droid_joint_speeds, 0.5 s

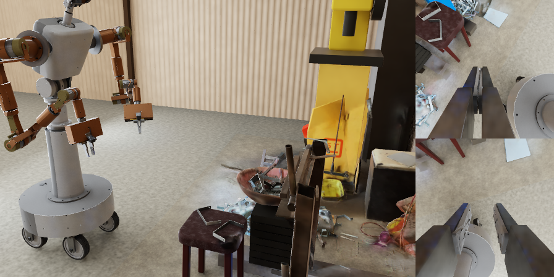R joints 122 -97 -80 -124 -8 119 18, 466 -314 794, 21 -6 -98, -26 -96 0, 21. L joints 56 97 -51 -111 -4 82 -2, 494 78 781, 32 -48 -82, -84 -55 -1, 0. Base. Head 0 60. Camera 1549 -1627 1456, -34 88 -34, 93 36 0

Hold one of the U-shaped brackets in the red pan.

[0.00, 0.00, 0.00, 0.00, 0.00, 0.00, 0.00, 0.76, 0.00, 0.00, 0.00, 0.00, 0.00, 0.00, 0.00, 1.00, 0.040, 0.005, 0.017, 0.00, 0.00]
